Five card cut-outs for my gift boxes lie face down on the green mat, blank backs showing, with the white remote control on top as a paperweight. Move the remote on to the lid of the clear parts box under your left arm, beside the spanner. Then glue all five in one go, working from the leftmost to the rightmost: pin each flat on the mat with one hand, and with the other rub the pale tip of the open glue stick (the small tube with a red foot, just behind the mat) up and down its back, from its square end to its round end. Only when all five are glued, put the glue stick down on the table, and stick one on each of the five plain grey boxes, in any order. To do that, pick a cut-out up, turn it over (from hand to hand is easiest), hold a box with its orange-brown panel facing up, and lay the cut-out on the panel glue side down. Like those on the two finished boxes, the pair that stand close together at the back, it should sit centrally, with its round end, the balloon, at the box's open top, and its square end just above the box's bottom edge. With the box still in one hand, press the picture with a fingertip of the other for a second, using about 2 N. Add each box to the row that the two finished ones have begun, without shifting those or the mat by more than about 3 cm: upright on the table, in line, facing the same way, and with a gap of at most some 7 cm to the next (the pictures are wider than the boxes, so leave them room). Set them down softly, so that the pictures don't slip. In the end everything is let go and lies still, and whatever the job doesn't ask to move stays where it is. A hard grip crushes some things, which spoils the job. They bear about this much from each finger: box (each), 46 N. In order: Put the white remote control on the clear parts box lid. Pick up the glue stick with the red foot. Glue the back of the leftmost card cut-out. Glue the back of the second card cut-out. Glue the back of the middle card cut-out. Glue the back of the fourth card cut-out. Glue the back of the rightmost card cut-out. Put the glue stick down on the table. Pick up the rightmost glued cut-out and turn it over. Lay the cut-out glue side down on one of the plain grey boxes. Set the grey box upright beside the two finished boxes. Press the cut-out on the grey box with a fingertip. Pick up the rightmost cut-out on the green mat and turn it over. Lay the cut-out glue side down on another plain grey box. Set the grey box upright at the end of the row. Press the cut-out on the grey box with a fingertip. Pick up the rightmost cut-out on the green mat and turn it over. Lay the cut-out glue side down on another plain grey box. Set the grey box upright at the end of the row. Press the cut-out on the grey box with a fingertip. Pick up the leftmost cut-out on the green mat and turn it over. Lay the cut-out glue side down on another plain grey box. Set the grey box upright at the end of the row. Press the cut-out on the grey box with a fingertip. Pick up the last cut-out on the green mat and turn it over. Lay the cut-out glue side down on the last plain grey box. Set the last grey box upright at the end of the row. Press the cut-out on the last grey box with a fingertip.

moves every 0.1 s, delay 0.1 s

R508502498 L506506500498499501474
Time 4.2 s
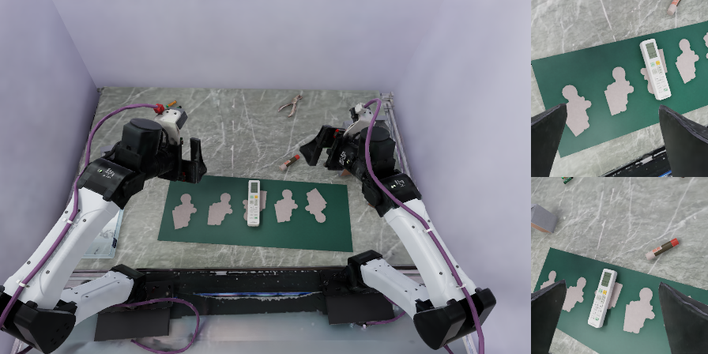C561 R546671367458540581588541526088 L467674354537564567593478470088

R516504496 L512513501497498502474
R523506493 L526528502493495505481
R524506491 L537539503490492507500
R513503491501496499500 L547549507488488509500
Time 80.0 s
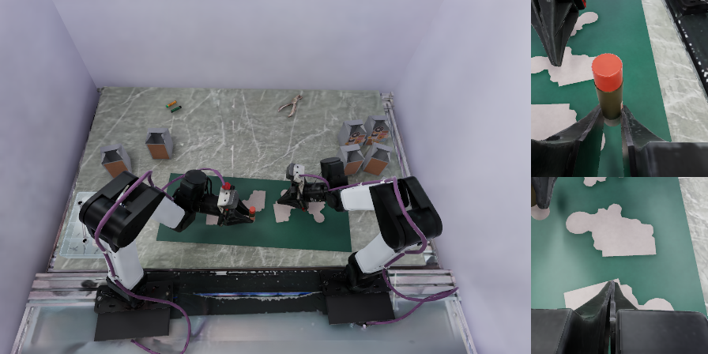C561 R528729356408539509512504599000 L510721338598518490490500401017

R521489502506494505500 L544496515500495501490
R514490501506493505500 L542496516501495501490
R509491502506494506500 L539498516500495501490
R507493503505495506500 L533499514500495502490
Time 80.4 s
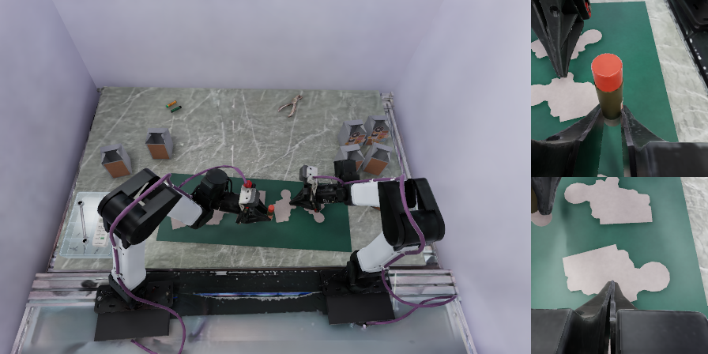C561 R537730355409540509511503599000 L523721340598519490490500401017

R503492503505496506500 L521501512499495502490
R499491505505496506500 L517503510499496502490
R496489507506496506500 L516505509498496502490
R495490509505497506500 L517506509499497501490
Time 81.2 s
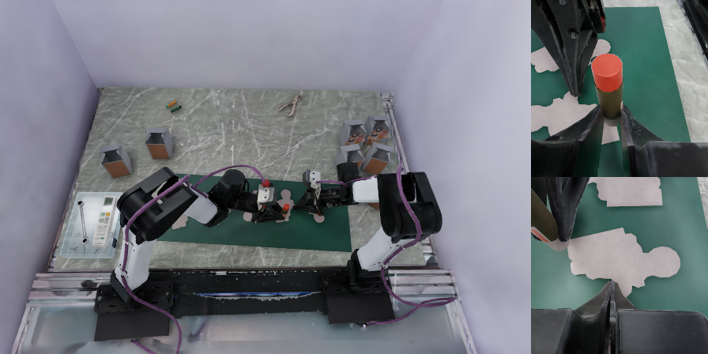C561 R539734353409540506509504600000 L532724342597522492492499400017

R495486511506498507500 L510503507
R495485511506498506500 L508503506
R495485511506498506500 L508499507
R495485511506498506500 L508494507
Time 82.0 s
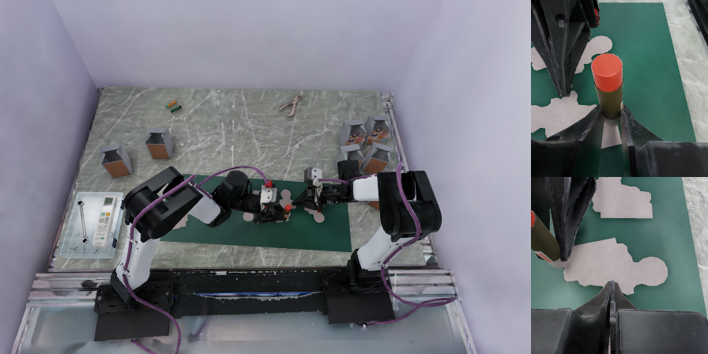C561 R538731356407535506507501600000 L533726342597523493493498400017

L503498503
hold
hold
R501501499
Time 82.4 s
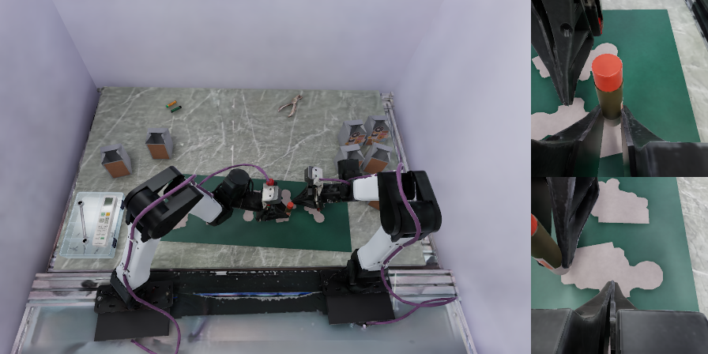C561 R538730357406534507507499600000 L535725344597522494494499400017

R501501499
hold
hold
hold
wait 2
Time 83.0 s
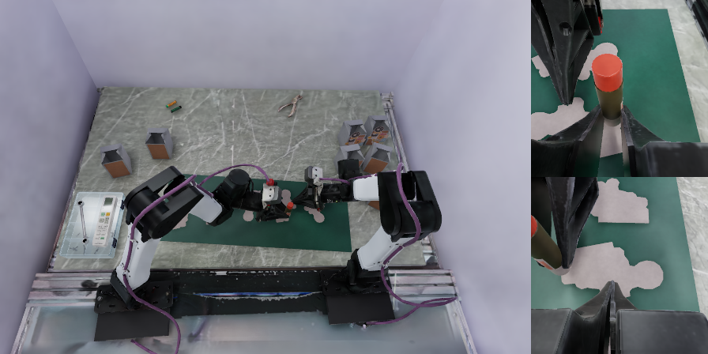C561 R538730357406534507507499600000 L535725344597522494494499400017

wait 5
R501507499 L500502500
R501512499 L500504500
R501515499 L500505500
R502517498500500498500 L500507500
R503517496 L500507500
R504515497500500497500 L500508500
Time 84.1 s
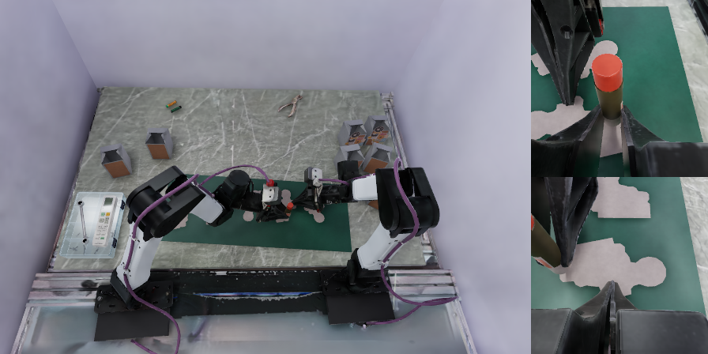C561 R538733356406534507507501600000 L535726344597522494494499400017

R505516497500501497500 L500508500
R504514497500500497500 L500505500
R503512497 L500505500
R502510498 L501505500501500499490
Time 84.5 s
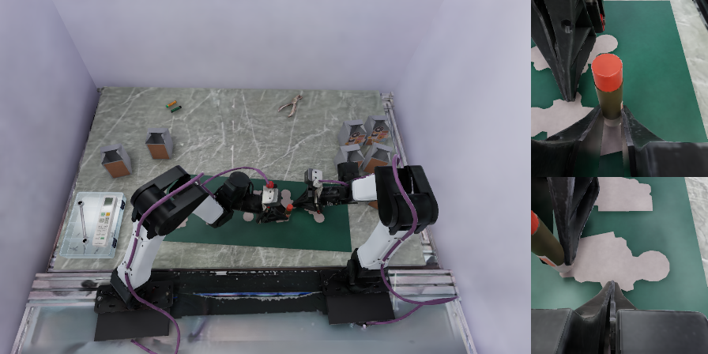C561 R539734356406534507508502600000 L535729344597522494494499400017

R502510498 L501504500
R502510498 L500503499
R502510498
R502509498
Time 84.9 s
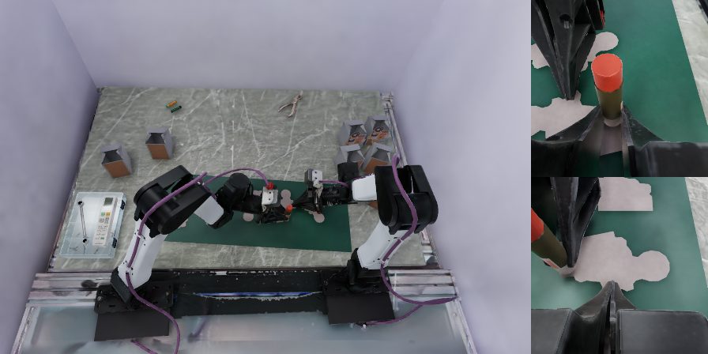C561 R539735356406534507508501600000 L535730344598521494494500400017

R502509498500500497500
R502509498500500496500
R502509498500500496500
R502509498500501496500
R502509498500501496500
R502509498500501496500
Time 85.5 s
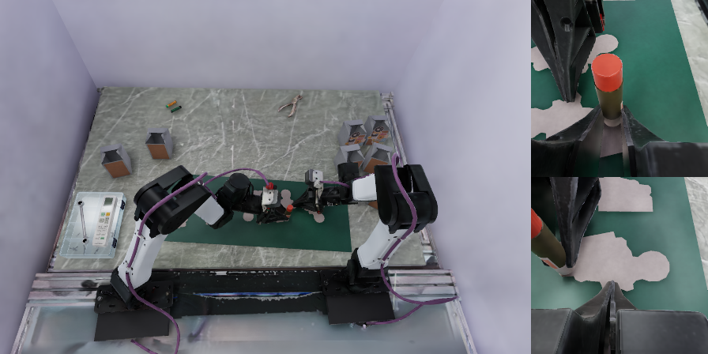C561 R539735356406533507507501600000 L535730344598521494494500400017

R502509498499501496500
R502509498499501496500
R502509498499501496500
R502509498499501496500
R502509498499501496500 L497505499499499501490
R502509498499501496500 L496510498498499502490
R502509497499501496500 L495515498498499503490
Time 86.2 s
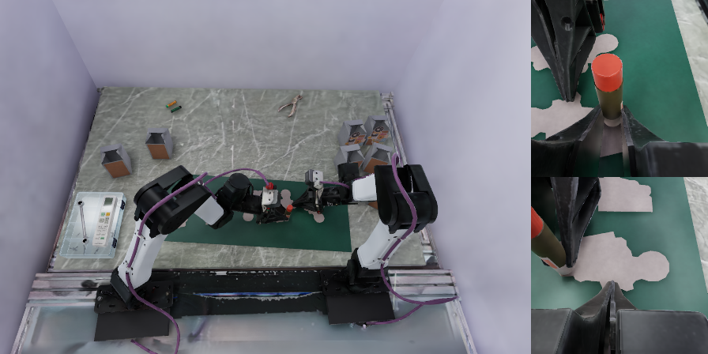C561 R539735356406533507507500600000 L535730344598521494494500400017

R502509497499501496500 L494519498497499503490
R502509497499501496500 L495519504498499503490
R502509497498501496500 L495518509498499503490
R502509497498501496500 L495519520497499504490
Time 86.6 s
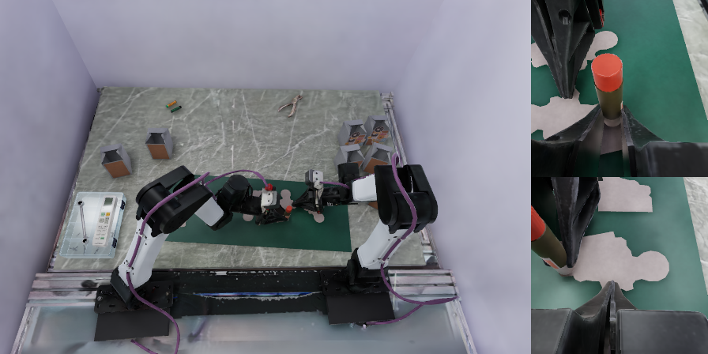C561 R539735356406533507507500600000 L535731344598521495494501400017

R502509497498501496500 L495518529497499504490
R502509497498501496500 L494518537497498505490
R502509497498501496500 L491519539498498505490
R502509497498501496500 L491521540498497506490
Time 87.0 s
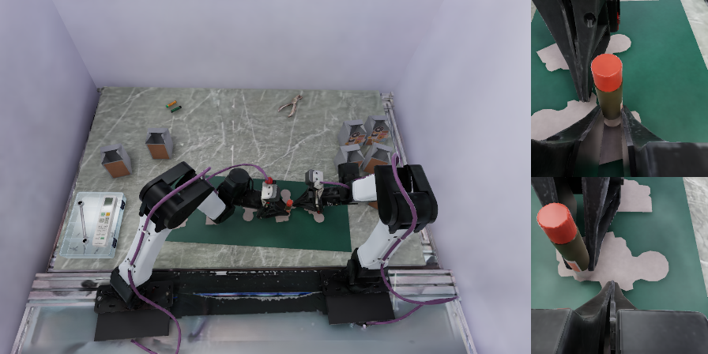C561 R539735356406533507507499600000 L536731350598518493493501400017

R502509497498501496500 L493521539498498506490
R502509497498501496500 L497522539497497506490
R502509497498501496500 L500524539497497506490
R502509497498501496500 L499523533497497506490
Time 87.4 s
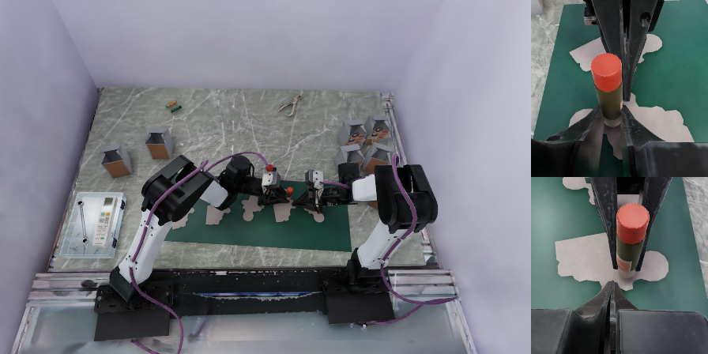C561 R539735356406533507507499600000 L537731360598517492492501400017

R502509497498501496500 L498523528497497507490
R503509497498501496500 L492526514496497507490
R503509497498501496500 L488526503495497507490
R503509497498501496500 L484529489495497507490
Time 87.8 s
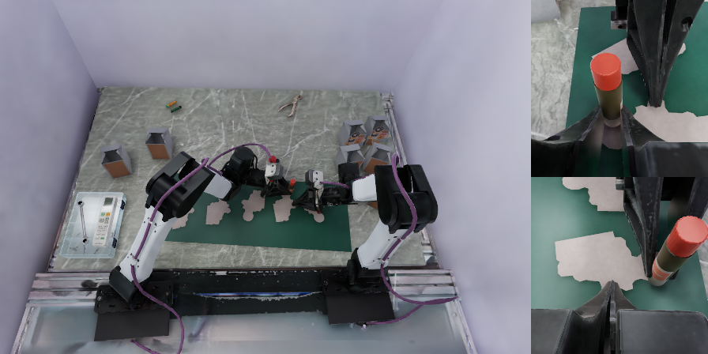C561 R539735357406533507507499600000 L539731366598517492491502400017

R502509497498501496500 L481529479494497508490
R502509497498501496500 L480529470493498508490
R502509497498501496500 L479528463490499509490
R502509497498501496500 L477529461489500509490
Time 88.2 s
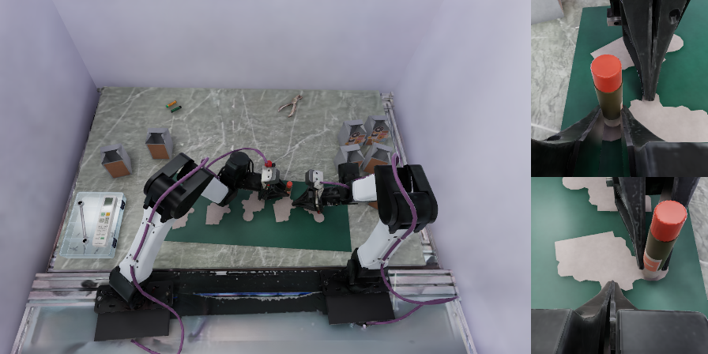C561 R539735357406533507507499600000 L536731364599516496495507400017

R502509497497501496500 L475529458488501510490
R502509497498501496500 L477526455487502510490
R503508497498501496500 L480524452487502510490
R503509497498501496500 L486526450487502510490
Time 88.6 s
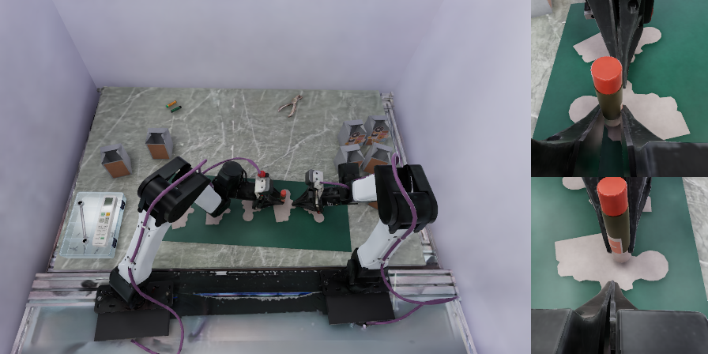C561 R539735356406533507507499600000 L532731357599516498497509400017

R503508497497501496500 L490528448487503509490
R503508497498501496500 L493526453487503509490
R503509497498501496500 L493527456487504509490
R503508497498501496500 L496527468487504509490
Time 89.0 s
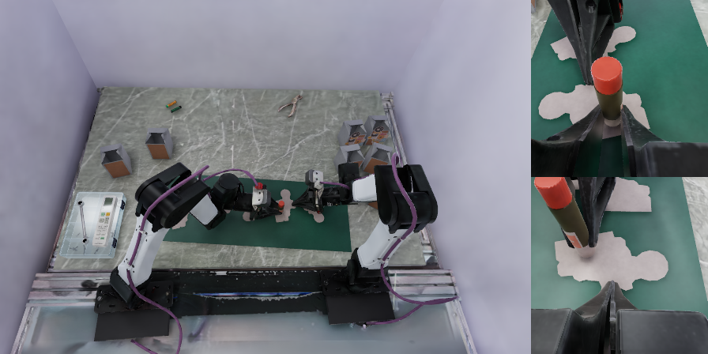C561 R539735356406533507507499600000 L530731348599516499498509400017

R503508497498501496500 L499525480487504509490
R503508497498501496500 L502524493488503509490
R503508497498501496500 L505523503488503509490
R503508497498501496500 L504523513489502509490
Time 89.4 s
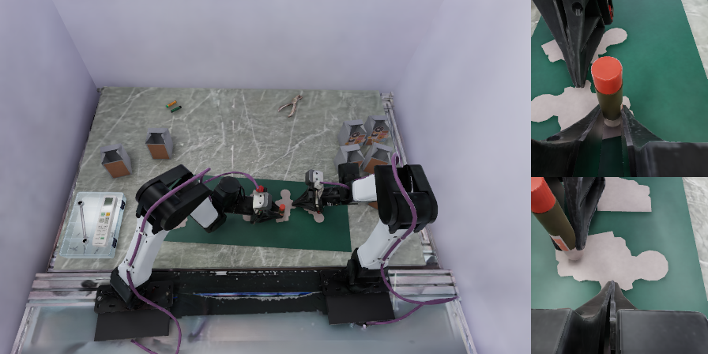C561 R539735356406533507507499600000 L531731346599516498497507400017

R503508497498501496500 L500525521491501508490
R503508497498501496500 L494526527492500508490
R503508497497501496500 L490527531493500507490
R503508497497501496500 L493527535495498508490
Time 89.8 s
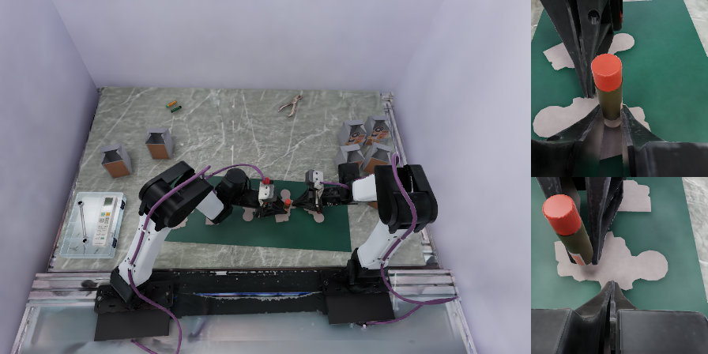C561 R539735356406533507507499600000 L535731350598517494493503400017

R503508497497501496500 L496527538495497508490
R502508497498501496500 L499526539496496508490
R502508497498501497500 L501525538496495508490
R502508497497501496500 L498525532495495508490
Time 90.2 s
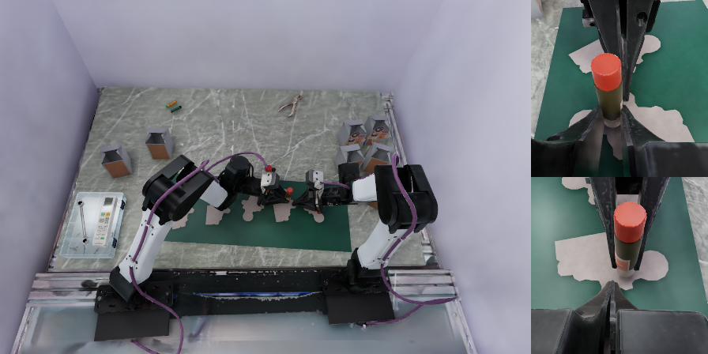C561 R539735357406533507507499600000 L537731360598516491491503400017

R502508497497501496500 L495523528495495508490
R502508497497501496500 L492516519496496508490
R502508497497501496500 L491509514496496507490
R502508497497501496500 L491496510497496506490
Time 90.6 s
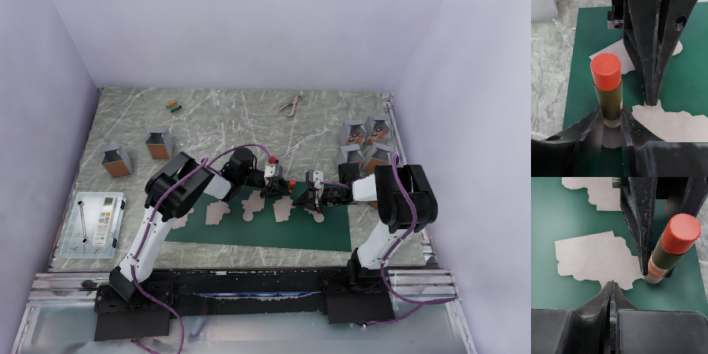C561 R539735357406533508508499600000 L538731366598517491491502400017

R502508497498501496500 L492483509498497505490
R502508497498501496500 L492478509499497504490
R502508497498501496500 L494474508501498502490
R502508497497501496500 L496477508
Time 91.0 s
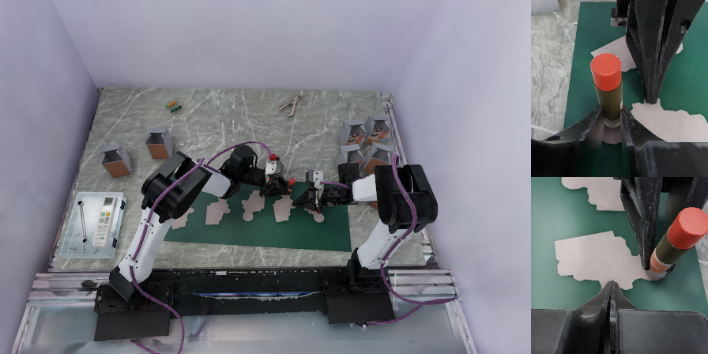C561 R539735357406533508508499600000 L537729366597521492493498400017

R502508497497501496500 L497483507
R502508497497501496500 L497489507
R502508497497501496500 L497492507
R502508497497501496500 L500500500500500500490
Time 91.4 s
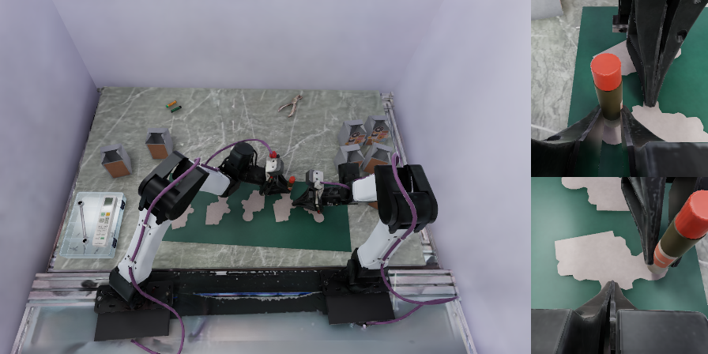C561 R539735357406533508508499600000 L537727366597521493493498400017

R502508497497501496500
R502508497497501496500
R502508497497501496500 L498500502
R502508496497501496500 L498500502
R502508496497501496500 L498500502
R502508496497501496500 L498500502
R502508496497501496500
R502508496497501496500
R502508496497501496500
R502508496497501496500
R502508496497501496500
R500499500499500498500
R499489504500500500500
R499482505
R499475507
R514467502
R528458497
R525463496503499503500
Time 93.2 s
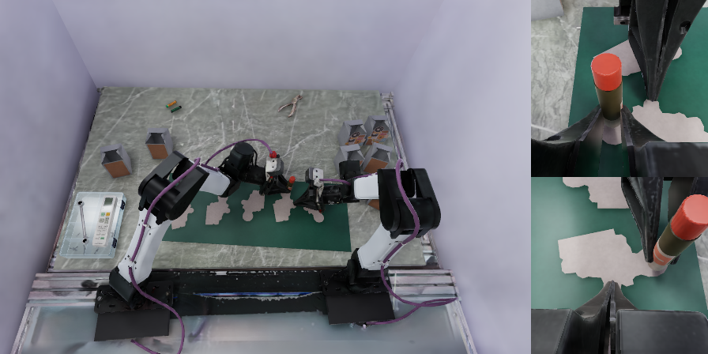C561 R541732357407537508509501600000 L537727367597521493493498400017

R514472492502498504500
R498480488501496505500
R493482493502496506500
R494482500504498506500
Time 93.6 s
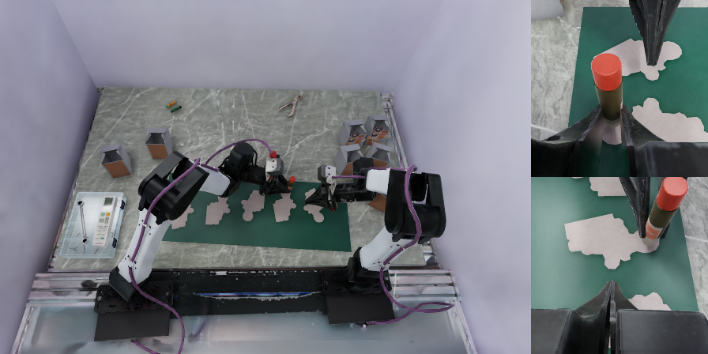C561 R548728356408538509510501600000 L537727367597521493493498400017

R494482503504498506500
R499479506505503506500 L505495500500498499490
R504477508504508507500 L510490500500495499490
R516481510503519508500 L524482501501489497490
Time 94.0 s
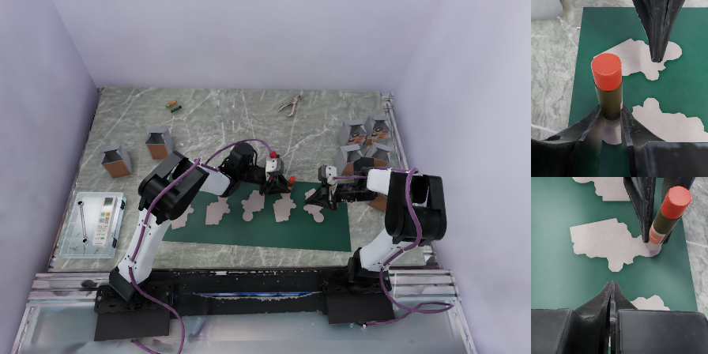C561 R548726355408537508509500600000 L537727367597521493493498400017

R526487510501528509500 L536474502502483495490
R533501511499534509500 L548472501503478492490
R533508516500535510500 L553473504504474491490
R527515518501528509500 L545481511504474490490
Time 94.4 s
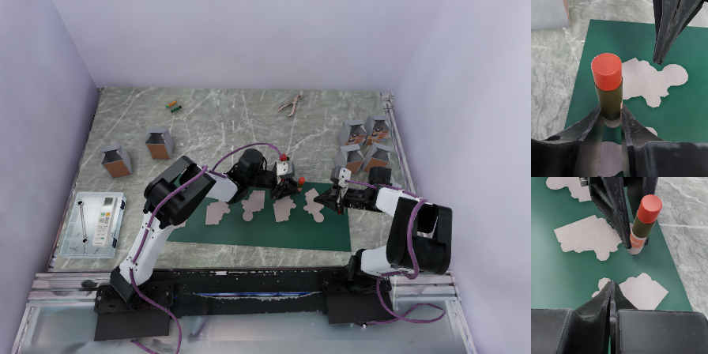C561 R555723356412533533534497594000 L547726365598521505506498400017

R522519519502522507500 L536490517504476491490
R515513519504514504500 L522499520503482492490
R510510515504508502500 L511504518501487494490
R507503513505505500500 L506498515501491495490
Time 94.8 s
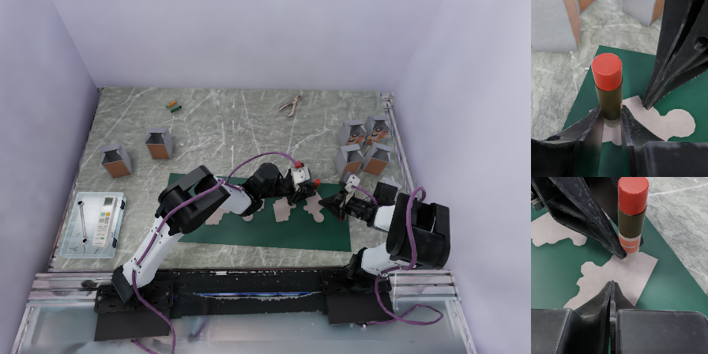C561 R560730358418528550552503585000 L557726365596517522522500402017

R506500510504504500500 L506490512502494494490
R505500505502504500500 L506486510503496494490
R504502502500503500500 L507486508503497494490
R503503500499503501500 L506488507503497495490
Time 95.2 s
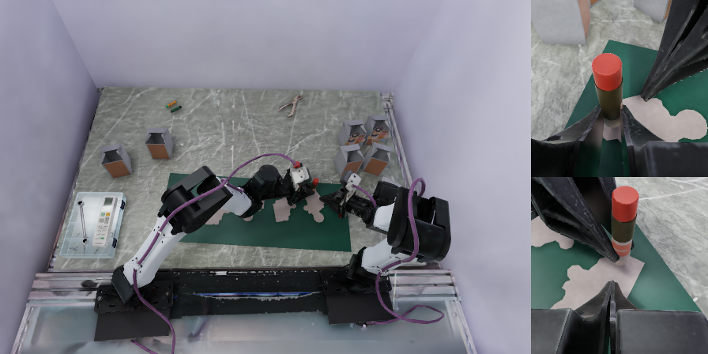C561 R561730361419526552554498584000 L556727366595517526526499403017

R503503500499503501500 L506489507503497495490
R503503500499503501500 L505491506502498496490
R502502500 L504495503
R502501501 L502498500
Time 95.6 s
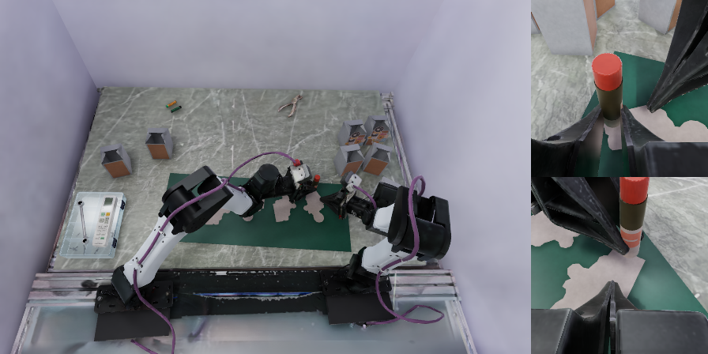C561 R561730360419526553555500584000 L557725368595513528528500404017

L501500498
L501501498
L501502498
L501501498
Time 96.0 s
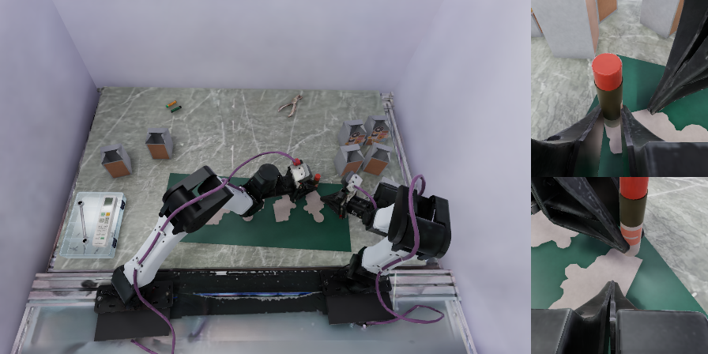C561 R562730361420525554556499583000 L558724368595511528528500404017

L501502498
L500502499
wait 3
R499507500 L500504500
R499512500 L500505500
R500513500 L500506500
R502509502501500498500 L500506501
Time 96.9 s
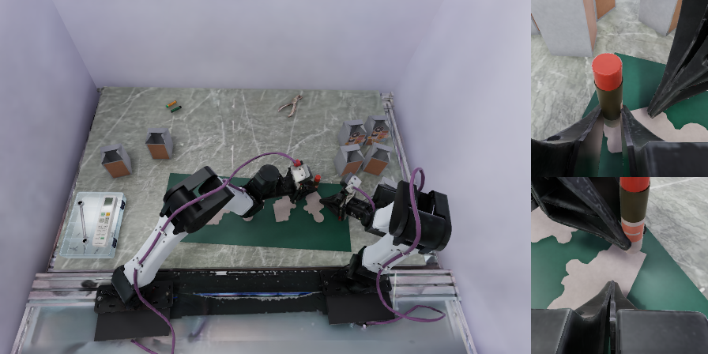C561 R562733359420526554556502583000 L558726368595512528528500404017

R504504503503500498500 L500505501
R505507501501501497500 L501504501
R506509500500501497500 L500504501
R505509501499502497500 L501503502
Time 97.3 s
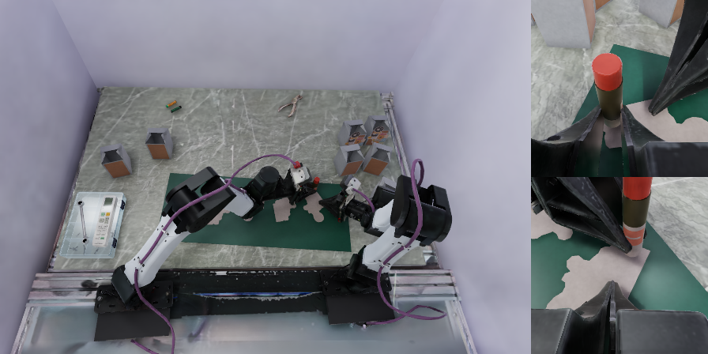C561 R561734359419525553555502583000 L558729368595514528528499404017

R505509501498502497500 L501503502
R505509501497503497500
R505509501497503497500 L500497501
R504508501497503497500 L500497501
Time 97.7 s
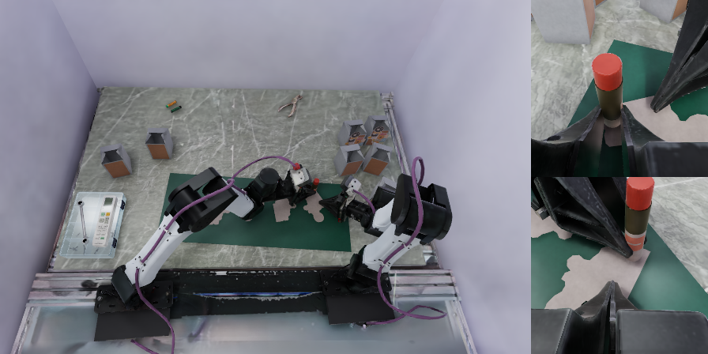C561 R562734359418524553554501584000 L558731368595513528528499404017

R504509501497503497500 L500497501
R504509501497503497500 L500497501
R504508501497503497500 L500497501
R504508500496503497500 L500497501
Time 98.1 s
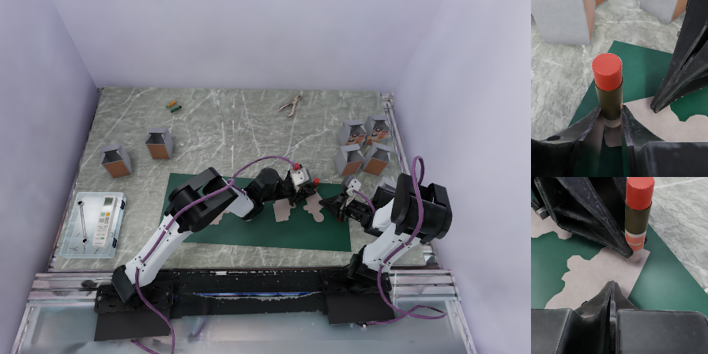C561 R562734359418523553554500584000 L558730368595513528528499404017

R504509500496503496500 L500498501
R504509500496503497500
R504508500496503497500
R504508500496503497500
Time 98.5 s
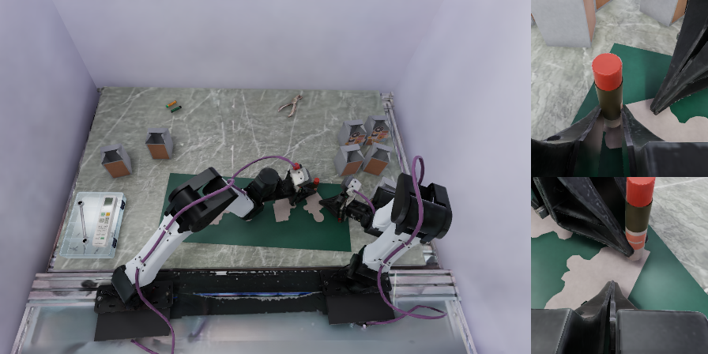C561 R562734359418523553554500584000 L558730368595512528528500404017

R504508500496503497500
R504508500496503497500 L498506499499500502490
R504508500496503497500 L496513498498500503490
R504508500496503497500 L494520497497500504490
R504508500496503497500 L493527496496500505490
R504508500496503497500 L492526491497500505490
R504508500496503497500 L491527485496500506490
R504508500496503497500 L490527474495500506490
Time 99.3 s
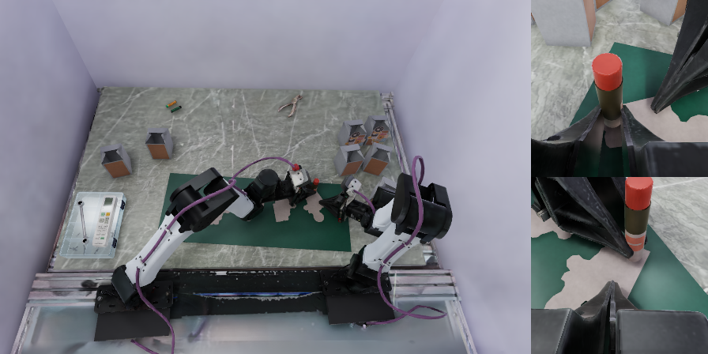C561 R562734359418523553554500584000 L558731368595511528528500404017

R504508500496503497500 L490529464495501507490
R504508500496503497500 L495528457494502508490
R504508500496503497500 L501527452492503509490
R504508500496503497500 L506528449491504510490
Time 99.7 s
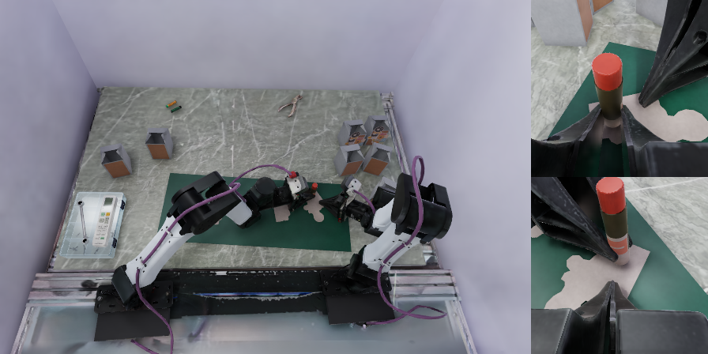C561 R562734359418523553554500584000 L557730364595507531531503405017

R504508500496503497500 L508526447491504510490
R504508500496503497500 L508525447491503510490
R504508500496503497500 L507527448491503511490
R504508500496503497500 L505528456491503511490
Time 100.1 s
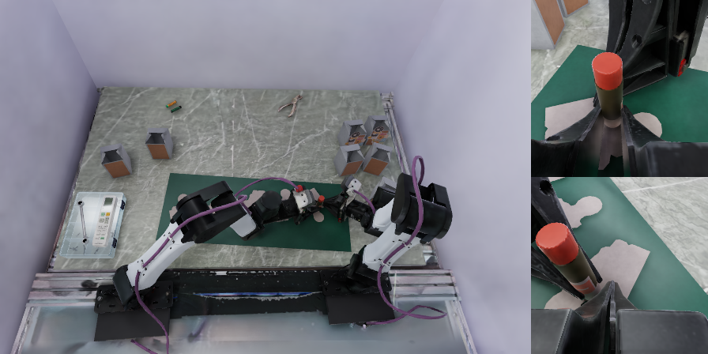C561 R562734359418523553554500584000 L562730352595506530530503405017

R504508500496503497500 L503527463492502510490
R504508500496503497500 L494530478492502511490
R504508500496503497500 L488532489492501511490
R504508500496503497500 L481531501492501511490
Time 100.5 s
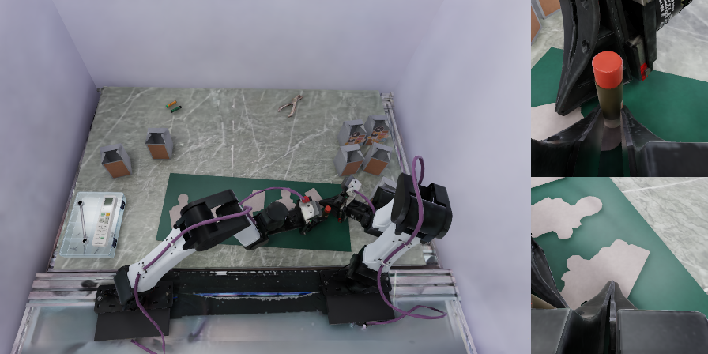C561 R562734359418523553554500584000 L565731345595507529529503404017

R504508500496503497500 L475531509492500511490
R504508500496503497500 L472530516492500511490
R504508500496503497500 L469530524493499511490
R504508500496503497500 L466529528493498511490
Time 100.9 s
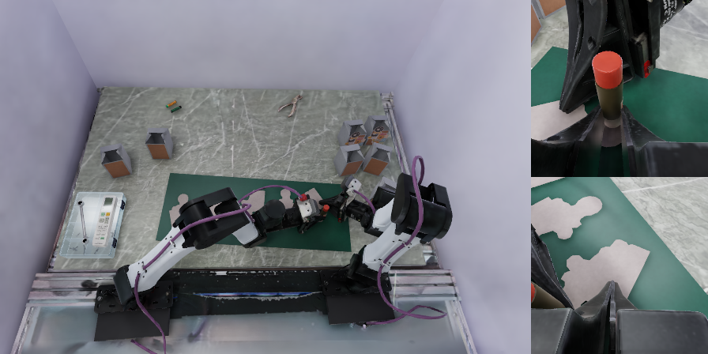C561 R562734359418523553554500584000 L563730347596506527527502404017

R504508500496503497500 L465529529494498512490
R504508500496503497500 L469529529494499512490
R504508500496503497500 L473528529495499512490
R504508500496503497500 L479527531494499511490
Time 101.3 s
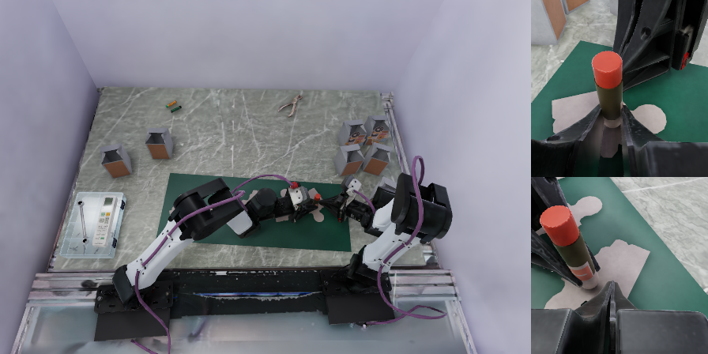C561 R562734359418523553554500584000 L558731356596506528528500404017

R504508500496503497500 L484525534495498511490
R504508500496503497500 L488527530495499510490
R504508500496503497500 L491528522495500509490
R504508500496503497500 L497529504495502509490
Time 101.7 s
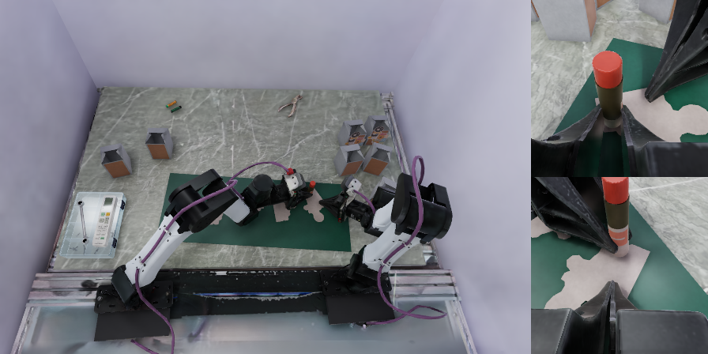C561 R562734359418523553554500584000 L555731366595508530531500405017

R504508500496503497500 L500531491495502509490
R504508500496503497500 L501531477494502509490
R504508500496503497500 L500533468494502509490
R504508500496503497500 L501534457494503509490
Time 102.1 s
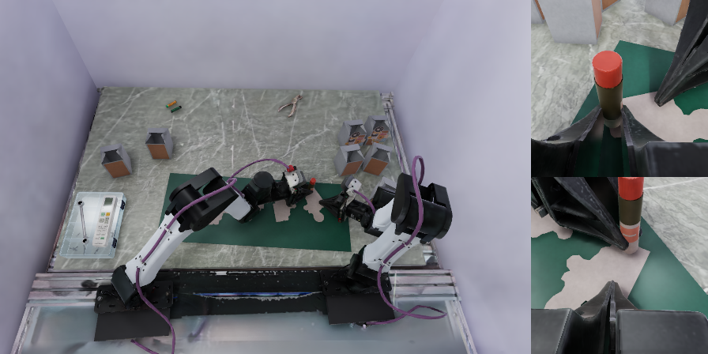C561 R562734359418523553554500584000 L556731368595508531531501405017

R504508500496503497500 L500536450493504510490
R504508500496503497500 L503535446492504511490
R504508500496503497500 L506537445491504511490
R504508500496503497500 L509535443490505512490
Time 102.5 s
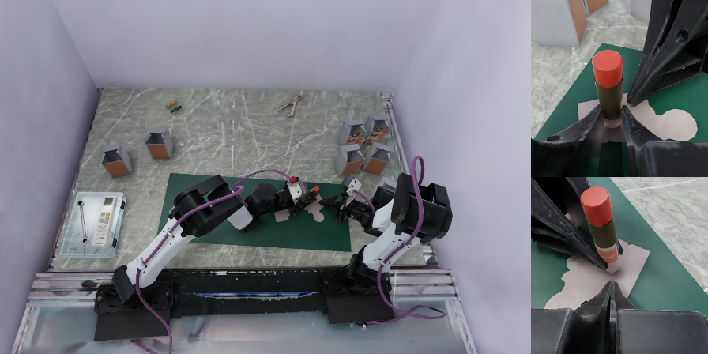C561 R562734359418523553554500584000 L558731360595505532532504405017

R504508500496503497500 L511534443490505512490
R504508500496503497500 L507533451489504513490
R504508500496503497500 L504534458490503513490
R504508500496503497500 L499529470490503512490
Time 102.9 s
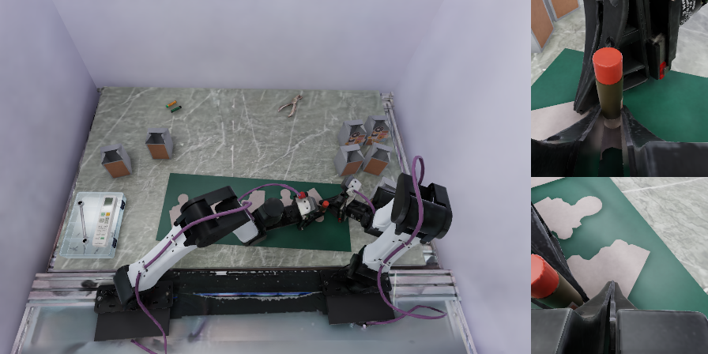C561 R562734359418523553554500584000 L564731348595504530530504405017

R504508500496503497500 L495521478491502511490
R504508500496503497500 L493507484492502510490
R504508500496503497500 L494492486494502509490
R504508500496503497500 L495486489495502507490
